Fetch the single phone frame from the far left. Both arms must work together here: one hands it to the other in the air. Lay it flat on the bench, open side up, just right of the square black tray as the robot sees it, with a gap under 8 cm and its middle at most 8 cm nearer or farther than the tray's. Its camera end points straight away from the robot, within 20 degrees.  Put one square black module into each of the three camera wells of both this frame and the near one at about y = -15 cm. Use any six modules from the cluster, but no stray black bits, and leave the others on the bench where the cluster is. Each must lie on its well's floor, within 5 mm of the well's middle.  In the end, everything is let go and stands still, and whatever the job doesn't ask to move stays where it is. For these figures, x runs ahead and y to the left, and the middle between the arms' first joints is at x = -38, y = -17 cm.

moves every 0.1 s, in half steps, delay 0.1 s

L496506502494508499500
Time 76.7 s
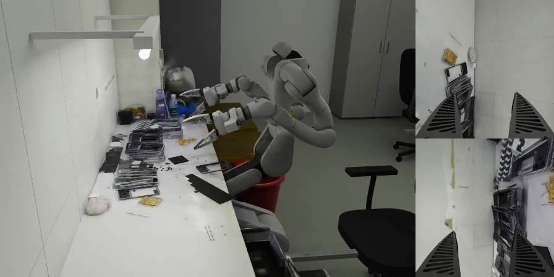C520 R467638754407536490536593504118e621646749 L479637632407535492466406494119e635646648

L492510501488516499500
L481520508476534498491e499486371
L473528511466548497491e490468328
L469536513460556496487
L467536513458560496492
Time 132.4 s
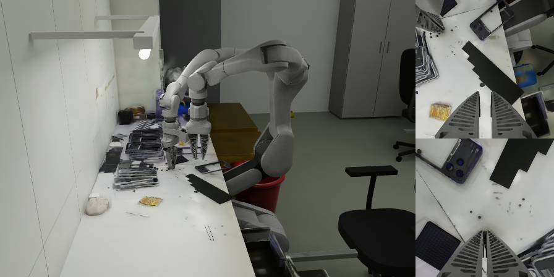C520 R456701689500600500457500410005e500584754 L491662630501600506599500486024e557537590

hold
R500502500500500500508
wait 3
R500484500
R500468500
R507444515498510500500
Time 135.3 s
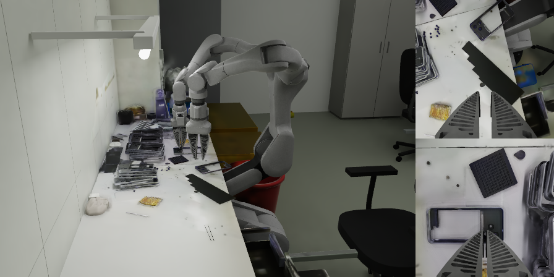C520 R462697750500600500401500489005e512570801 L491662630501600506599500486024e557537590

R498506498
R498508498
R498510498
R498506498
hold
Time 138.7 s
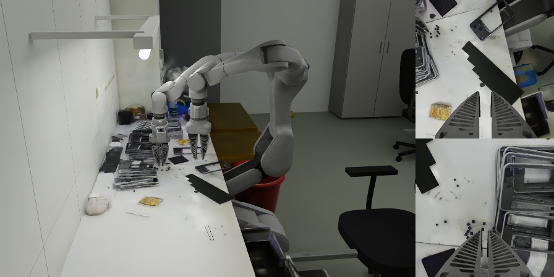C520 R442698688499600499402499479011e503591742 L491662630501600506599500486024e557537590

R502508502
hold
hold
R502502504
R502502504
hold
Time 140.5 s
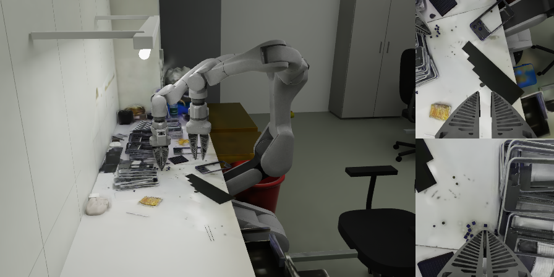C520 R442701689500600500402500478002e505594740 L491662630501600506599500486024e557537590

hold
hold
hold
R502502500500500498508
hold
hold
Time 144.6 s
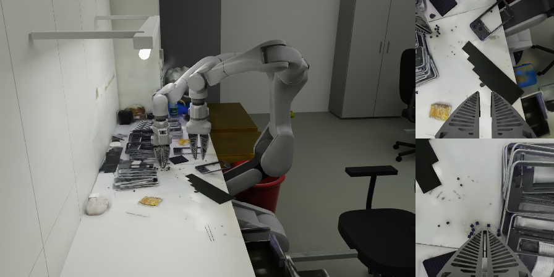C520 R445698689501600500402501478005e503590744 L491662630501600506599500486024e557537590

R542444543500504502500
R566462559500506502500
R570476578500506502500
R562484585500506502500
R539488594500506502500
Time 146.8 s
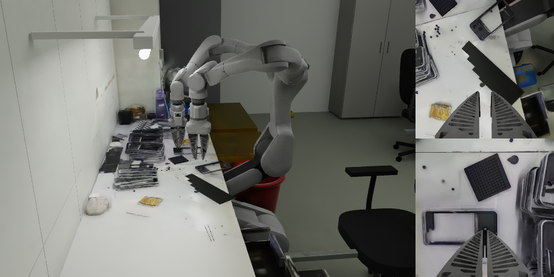C520 R459696747500600500401500489005e511571799 L491662630501600506599500486024e557537590

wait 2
R500506500
R500510500
R500512502
R500508502
R500508500
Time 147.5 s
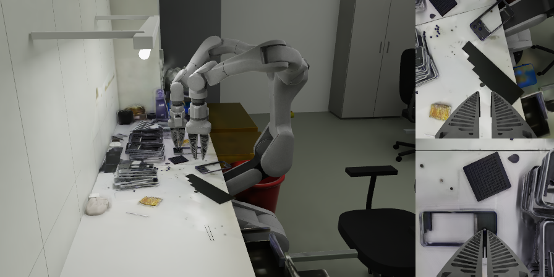C520 R459697747500600500401500489005e511572799 L491662630501600506599500486024e557537590

R500510500
R500512500
R500508500
hold
hold
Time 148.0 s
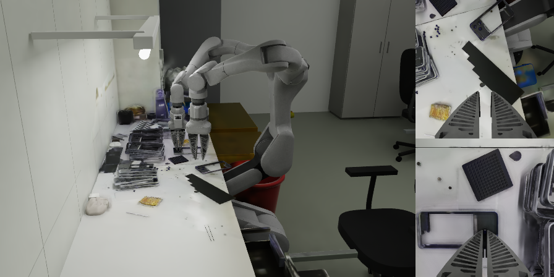C520 R459699747500600500401500489005e510573798 L491662630501600506599500486024e557537590

hold
hold
R500500500500500500514
R500500500500500500505
R500494500
R500488500
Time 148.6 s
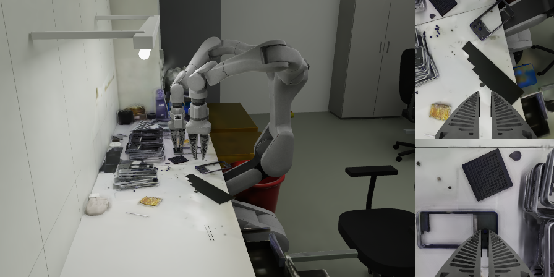C520 R459699748500600500401500489011e511573798 L491662630501600506599500486024e557537590

R500476500
R502466500
R511442507500500500512
R521420512500502500512
R536416520500502500514
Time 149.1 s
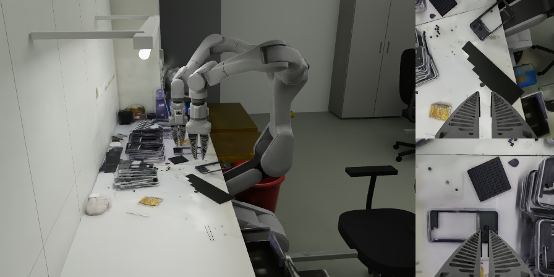C520 R461691748500600500401500488016e512569801 L491662630501600506599500486024e557537590

R549422527500502500509
R542442522500502500508
R527460515500502502504
R515480510
R506492505
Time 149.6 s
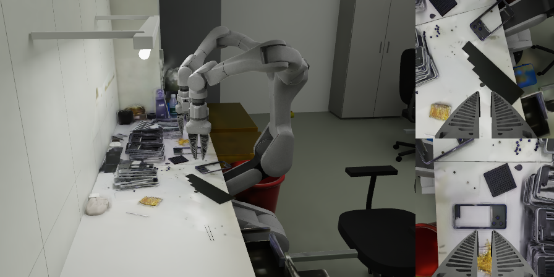C520 R469677752500600500401500488028e520560808 L491662630501600506599500486024e557537590

R502498502
R504498502
R504498502
R504498502
hold
hold
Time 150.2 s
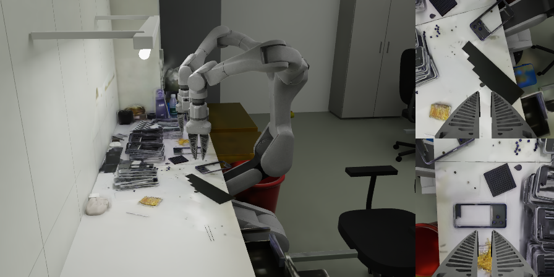C520 R469676752499600500401499489028e520560808 L491662630501600506599500486024e557537590

hold
hold
hold
hold
hold
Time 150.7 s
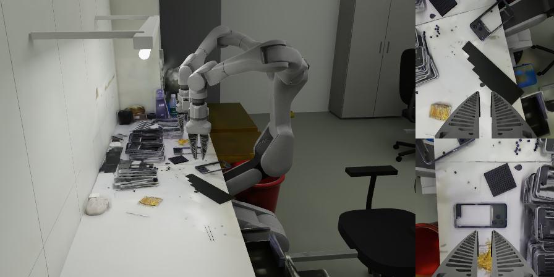C520 R470676752500600500401500489028e520559808 L491662630501600506599500486024e557537590

hold
hold
hold
hold
hold
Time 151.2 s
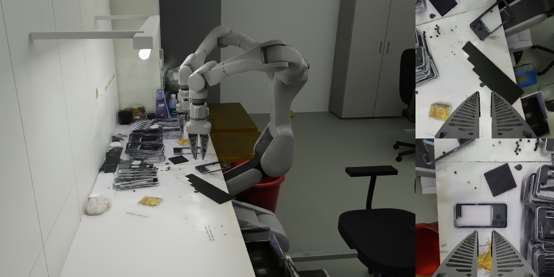C520 R470676752500600500401500489028e520559808 L491662630501600506599500486024e557537590

done
